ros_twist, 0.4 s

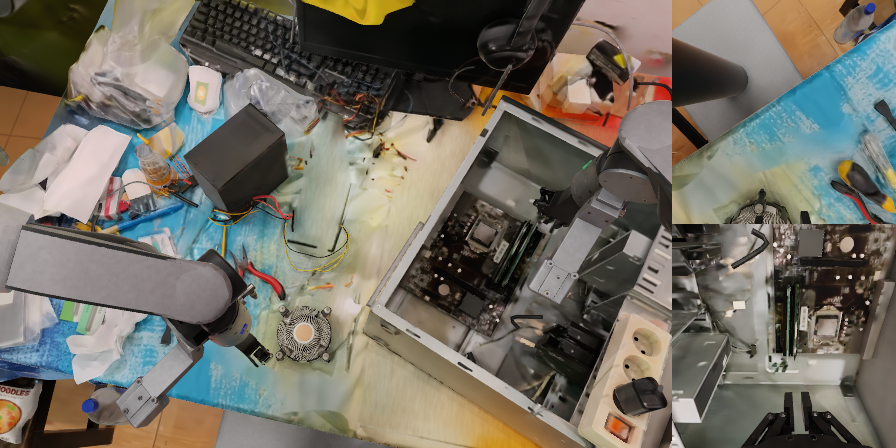R 492 -305 198, 16 -6 -99, 35 94 1, 7. L 238 100 109, -3 -6 -100, 55 84 -7, 35. Camera 163 -45 883, 35 7 -93, 20 -98 0

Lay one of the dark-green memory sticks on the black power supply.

right_twist: {linear: {x: 0.002, y: -0.010, z: -0.324}, angular: {x: -0.01, y: 0.01, z: 0.00}}
right_gripper: {position: 0.006}
left_twist: {linear: {x: 0.000, y: 0.000, z: 0.000}, angular: {x: 0.00, y: 0.00, z: 0.00}}
left_gripper: {position: 0.036}
